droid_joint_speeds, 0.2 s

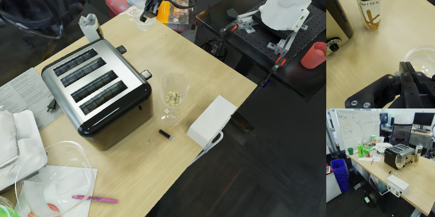R joints 21 33 -44 -130 126 172 83, 472 -317 155, 43 -37 -83, -65 -76 0, 3. Camera 831 204 632, -30 -34 -89, -75 66 1

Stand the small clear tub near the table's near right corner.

[-0.43, 0.32, 0.27, 0.42, -0.14, 0.12, 0.43, 0.99]
